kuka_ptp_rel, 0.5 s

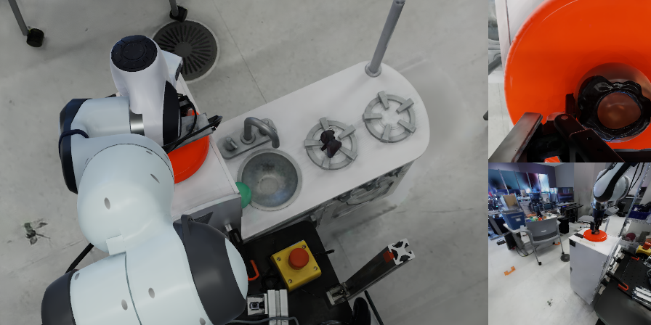R joints 20 23 -24 -122 14 142 -20, 573 -44 33, 0 0 -100, -11 99 0, 60. Camera 64 -32 1308, 30 -11 -95, -34 -94 0

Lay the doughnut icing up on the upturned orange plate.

PTP_REL {A1 0.77, A2 -2.52, A3 -1.14, A4 0.35, A5 -1.75, A6 -2.61, A7 1.56}
GRIP(87.9)
